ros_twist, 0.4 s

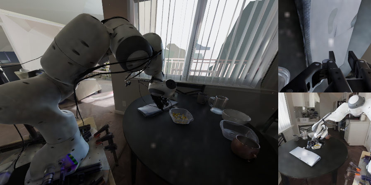R 714 85 98, 42 51 -75, 1 82 57, 30. Camera 108 -425 530, 51 76 -40, 83 -56 1

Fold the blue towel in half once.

twist: {linear: {x: -0.056, y: -0.019, z: 0.148}, angular: {x: -0.32, y: 0.06, z: -0.01}}
gripper: {position: 0.060}
